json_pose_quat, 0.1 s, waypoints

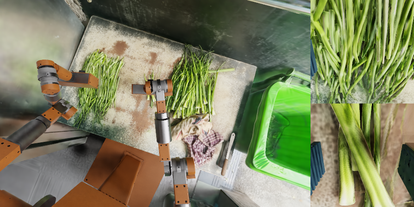R 549 80 27, 12 6 -99, 42 -91 -1, 54. L 421 357 106, 0 0 -100, 38 -92 0, 70. Camera 427 -11 840, 9 5 -99, 46 -89 0
{"right": {"position": [0.549, 0.080, 0.027], "rotation": [0.018, -0.974, -0.217, -0.067], "gripper": 0.054}, "left": {"position": [0.421, 0.357, 0.106], "rotation": [0.001, -0.981, -0.194, -0.001], "gripper": 0.070}}

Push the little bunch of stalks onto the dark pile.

{"right": {"position": [0.550, 0.080, 0.018], "rotation": [0.015, -0.974, -0.219, -0.065]}, "left": {"position": [0.420, 0.353, 0.105], "rotation": [0.002, -0.980, -0.199, -0.001]}}
